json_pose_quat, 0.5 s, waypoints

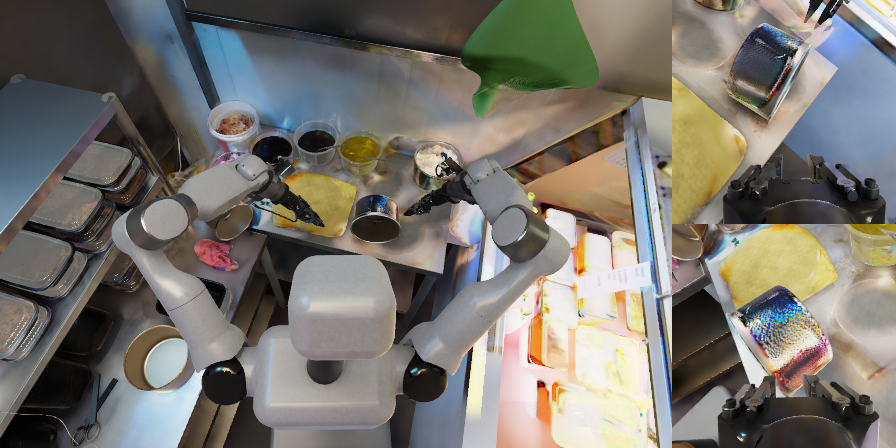R 519 -266 168, 12 57 -81, 73 -61 -32, 28. L 478 16 180, -10 -64 -76, -88 -30 38, 27. Camera -148 -21 1243, 50 -1 -86, -2 -100 0
{"right": {"position": [0.519, -0.266, 0.168], "rotation": [0.253, -0.879, -0.364, -0.175], "gripper": 0.028}, "left": {"position": [0.478, 0.016, 0.180], "rotation": [0.319, 0.796, -0.497, 0.133], "gripper": 0.027}}

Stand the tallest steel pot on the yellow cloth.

{"right": {"position": [0.503, -0.244, 0.172], "rotation": [0.104, -0.786, -0.525, -0.311], "gripper": 0.044}, "left": {"position": [0.337, 0.148, 0.215], "rotation": [0.245, 0.808, -0.522, 0.120], "gripper": 0.044}}
